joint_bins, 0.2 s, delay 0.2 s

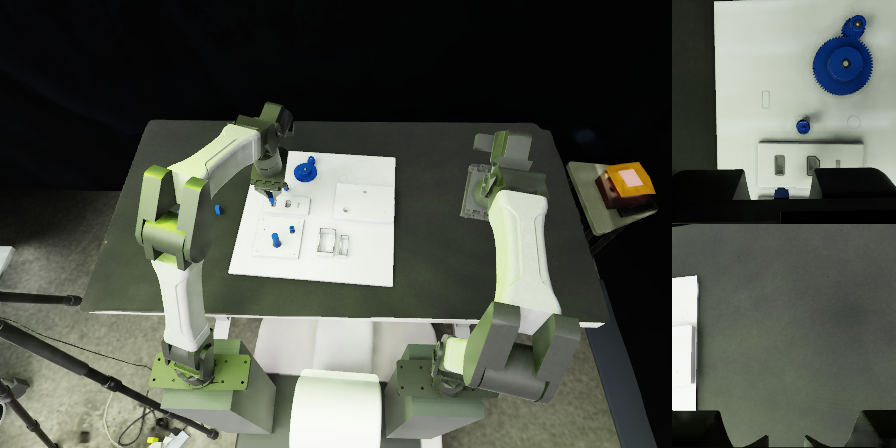R joints -11 73 65 -48 -1 -1, 290 -305 168, 56 -10 -83, -18 -98 0, 29. L joints -18 115 93 -51 -8 -13, 395 140 73, 32 5 -95, -5 -100 -7, 10. Camera -172 -42 878, 52 3 -85, 3 -100 -1

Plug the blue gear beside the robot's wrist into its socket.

128 128 128 128 128 128 99 124 134 132 128 126 125 0
